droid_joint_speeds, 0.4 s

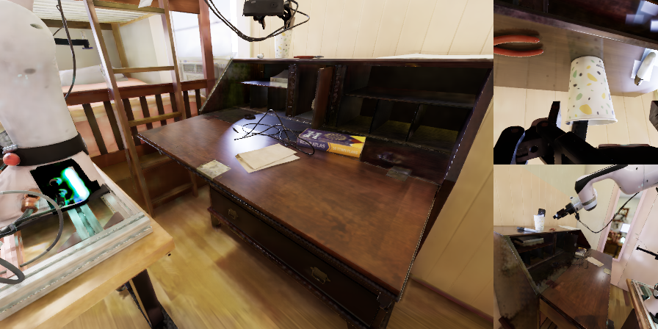R joints 8 16 -17 -97 57 150 -65, 796 -54 367, 73 27 -63, -32 95 3, 83. Camera -32 -633 276, 65 59 -47, 66 -75 -2

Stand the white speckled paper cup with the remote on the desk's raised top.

[0.01, 0.00, -0.01, 0.00, 0.00, 0.00, 0.00, 0.00]
